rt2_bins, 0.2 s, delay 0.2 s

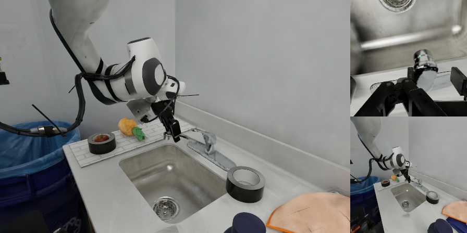R 617 127 123, 33 -3 -94, 31 95 8, 56. Camera 165 -341 455, 65 66 -37, 71 -70 -1

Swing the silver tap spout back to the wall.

0 142 145 128 141 126 103 96
